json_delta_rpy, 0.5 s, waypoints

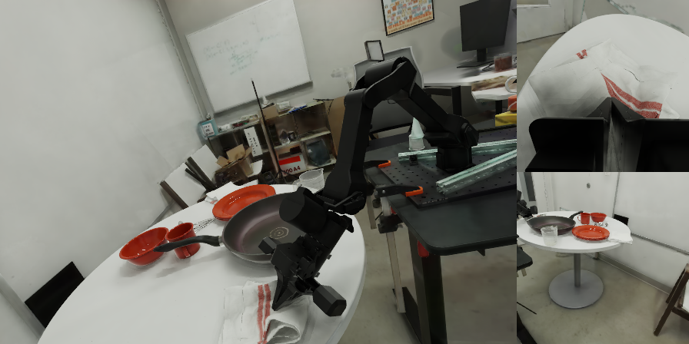R 482 314 30, 73 36 -59, 62 -72 32, 0. Camera 357 671 414, 20 -93 -31, -95 -11 -30

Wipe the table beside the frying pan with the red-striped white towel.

{"arm": {"position": {"x": -2.2, "y": 0.8, "z": 29.8}, "rotation": {"roll": 0.2, "pitch": -0.5, "yaw": -0.3}}}
